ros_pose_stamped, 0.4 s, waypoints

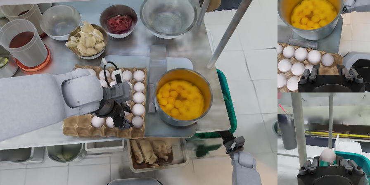R 469 -448 -267, 94 22 -24, 23 -97 1, 42. L 339 -26 131, 4 -35 -93, -99 -10 0, 48. Camera 118 -36 865, 39 -3 -92, -7 -100 0
right_pose: {position: {x: 0.4689, y: -0.4476, z: -0.2670}, orientation: {x: -0.782, y: -0.096, z: -0.612, w: 0.068}}
right_gripper: {position: 0.0418}
left_pose: {position: {x: 0.3386, y: -0.0255, z: 0.1308}, orientation: {x: 0.730, y: -0.659, z: 0.136, w: 0.121}}
left_gripper: {position: 0.0476}

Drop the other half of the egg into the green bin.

right_pose: {position: {x: 0.4682, y: -0.4410, z: -0.2987}, orientation: {x: -0.785, y: -0.092, z: -0.608, w: 0.068}}
right_gripper: {position: 0.0000}
left_pose: {position: {x: 0.3388, y: -0.0257, z: 0.1314}, orientation: {x: 0.730, y: -0.659, z: 0.136, w: 0.120}}
left_gripper: {position: 0.0467}
